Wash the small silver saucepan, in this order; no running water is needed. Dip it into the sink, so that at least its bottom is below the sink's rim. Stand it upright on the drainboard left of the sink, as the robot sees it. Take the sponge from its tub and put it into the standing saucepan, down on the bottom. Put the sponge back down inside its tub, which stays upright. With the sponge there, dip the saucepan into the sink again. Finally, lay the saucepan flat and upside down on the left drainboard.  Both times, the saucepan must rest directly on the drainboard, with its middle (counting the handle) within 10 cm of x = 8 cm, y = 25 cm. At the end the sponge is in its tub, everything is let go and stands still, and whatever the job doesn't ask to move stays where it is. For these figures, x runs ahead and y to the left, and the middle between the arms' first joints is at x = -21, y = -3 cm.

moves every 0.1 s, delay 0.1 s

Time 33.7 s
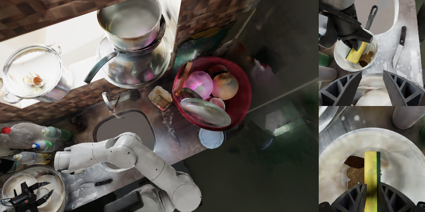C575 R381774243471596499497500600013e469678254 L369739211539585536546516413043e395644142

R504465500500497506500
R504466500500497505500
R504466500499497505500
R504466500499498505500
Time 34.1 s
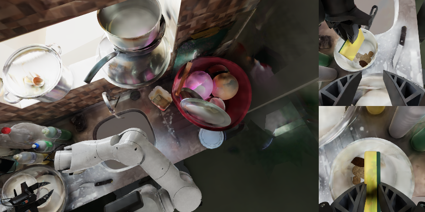C575 R383761243465594498494500600013e476670257 L369739211539585536546516413043e395644142

R503473501500499504500
R502480499500499503500
R501489499
R500495499
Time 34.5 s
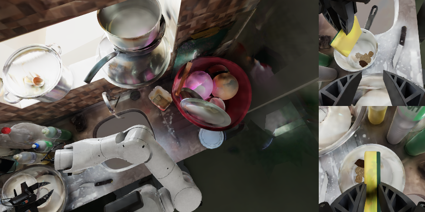C575 R384752243460592497492500600013e481664258 L369739211539585536546516413043e395644142

hold
hold
R499498500
R499498500
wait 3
R503500504e503498501
R512500515503500500500e509491501
R526501530506500498500e518482501
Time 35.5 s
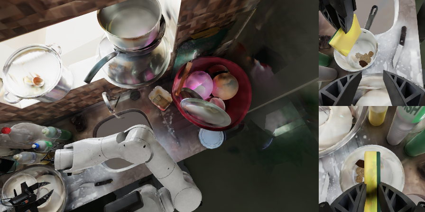C575 R385751244460591497491500600013e483663258 L369739211539585536546516413043e395644142

R541501541508501497500e527475500
R553499549508503497500e536470499
R566498550507504496500e544467495
R575496546505504496500e550467491
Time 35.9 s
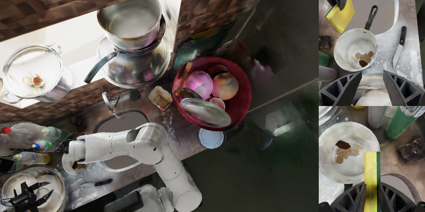C575 R406750263463593508494489599013e498651257 L369739211539585536546516413043e395644142

R581496536502505496500e554468487
R581496524499506498500e556473483
R577497510496505499500e556478481
R570498497494504500500e553484480
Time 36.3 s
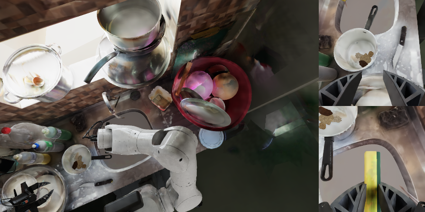C575 R433749272466594510499489599013e516641252 L369739211539585536546516413043e395644142

R557500487493503502500e548490481
R545501481493502503500e541494483
R532501481494502502500e531497487
R518501487496501501500e518499492
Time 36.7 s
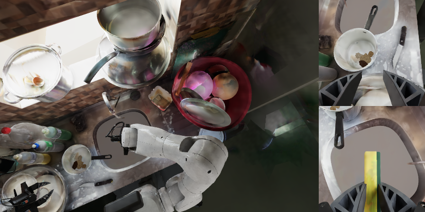C575 R454748267464593503503498600013e533637245 L369739211539585536546516413043e395644142

R507501494e507500497
R503501499
hold
hold
